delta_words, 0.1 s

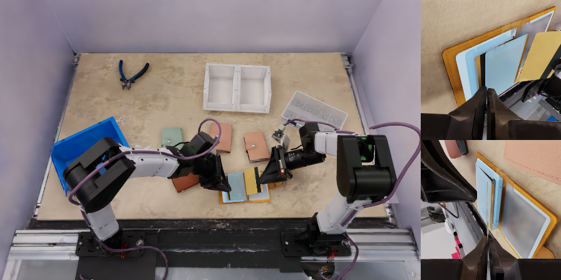R 163 906 352, -88 48 -6, 47 88 7, 0. L 53 930 335, 66 75 4, 75 -66 6, 0. Camera 959, 0 88 48, 100 0 0

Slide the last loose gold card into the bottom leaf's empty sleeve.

R left 1 down 1 near 6 tipnear 2 close 1 L left 1 down 2 near 1 tipleft 1
